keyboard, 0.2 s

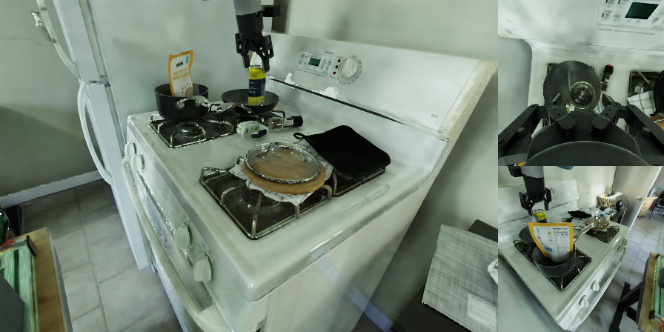R 30 144 831, 20 97 16, 64 -1 -77, 85. Camera 330, 2 53 85, 100 -4 0

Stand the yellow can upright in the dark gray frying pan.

> a2 r11 s2
